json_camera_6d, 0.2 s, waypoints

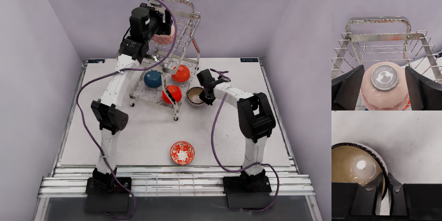R 218 -55 1093, 22 1 97, 76 62 -18, 7. L -13 -383 848, 40 -78 48, 92 33 -22, 70. Camera 969, -3 -51 -86
{"right": {"position": [0.218, -0.055, 1.093], "rotation": [0.605, -0.786, -0.126, 0.765, 0.618, -0.184], "gripper": 0.007}, "left": {"position": [-0.013, -0.383, 0.848], "rotation": [-0.014, -0.532, -0.847, 0.918, 0.328, -0.221], "gripper": 0.070}}

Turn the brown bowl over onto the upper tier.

{"right": {"position": [0.223, -0.074, 1.056], "rotation": [0.606, -0.786, -0.120, 0.766, 0.617, -0.180], "gripper": 0.000}, "left": {"position": [-0.013, -0.387, 0.822], "rotation": [-0.038, -0.501, -0.865, 0.918, 0.325, -0.228], "gripper": 0.071}}
